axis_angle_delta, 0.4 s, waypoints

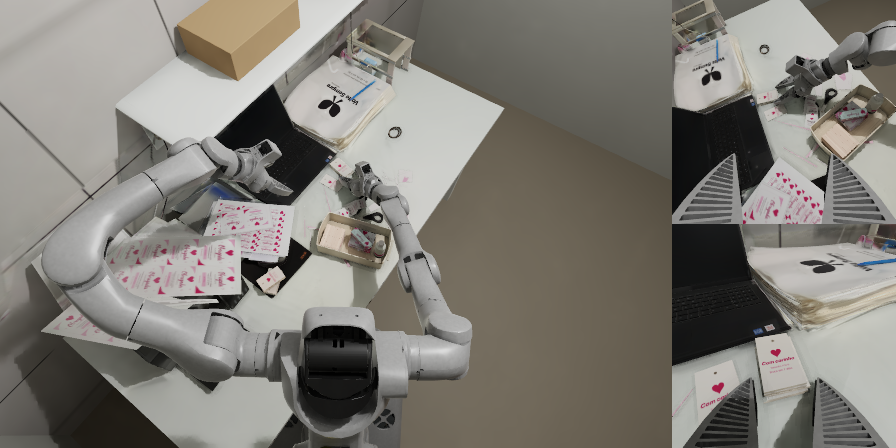R 794 -36 18, 70 40 -60, 49 -87 -1, 66. L 529 177 381, 43 -33 -84, -81 -55 -20, 97. Camera -138 2 1374, 46 1 -89, 2 -100 0

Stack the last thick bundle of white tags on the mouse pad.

right position: 0.3 0.0 0.5; rotation: 0.06 -1.00 -0.08 0.7; gripper: 6.6
left position: 0.0 0.0 0.0; gripper: 9.8
